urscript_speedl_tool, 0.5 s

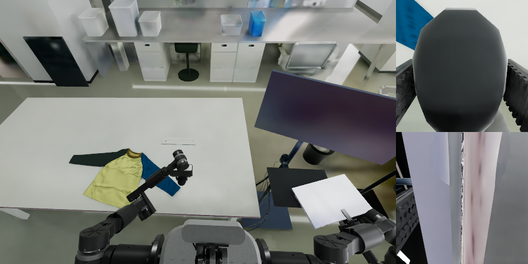R 827 1193 359, -23 0 97, 1 100 0, 68. L -120 1151 572, 0 100 0, 100 0 -4, 60. Camera 1336, -1 77 64, 100 1 0

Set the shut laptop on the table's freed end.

speedl(in_tool([0.000, 0.000, 0.009, 0.00, 0.00, 0.00]), a=5) # right
rq_move(228) # right
speedl(in_tool([0.000, 0.000, 0.000, 0.00, 0.00, 0.00]), a=5) # left
rq_move(81) # left
